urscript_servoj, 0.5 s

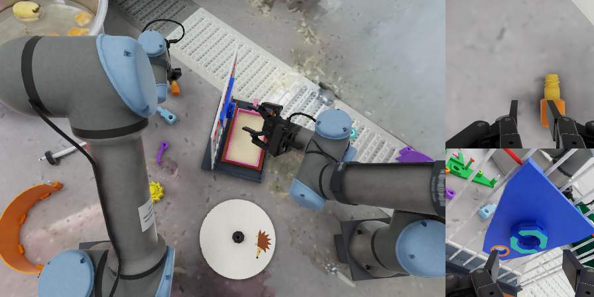R joints -32 -101 -137 -143 -82 133, 409 -48 226, 61 71 -35, 67 -23 71, 66. L joints -92 -134 -103 -18 93 -8, 663 231 68, 25 4 -97, 10 -100 -1, 31. Camera 43 84 973, 34 -6 -94, -8 -100 3
servoj([-0.5598, -1.7566, -2.3928, -2.4985, -1.4353, 2.3246]) # right
rq_move(62) # right
servoj([-1.6115, -2.3404, -1.8030, -0.3198, 1.6221, -0.1473]) # left
rq_move(165) # left

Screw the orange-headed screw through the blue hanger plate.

servoj([-1.6535, -2.3765, -1.7493, -0.3293, 1.6268, -0.1977]) # left
rq_move(164) # left
